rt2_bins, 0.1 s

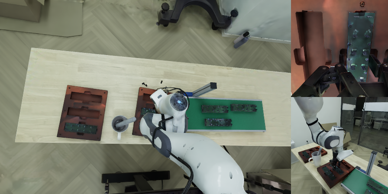R 565 -35 54, 1 0 -100, -99 17 -1, 47. Camera 454 204 1004, 20 -18 -96, -3 -98 18

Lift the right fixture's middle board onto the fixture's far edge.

0 127 128 127 127 129 128 117
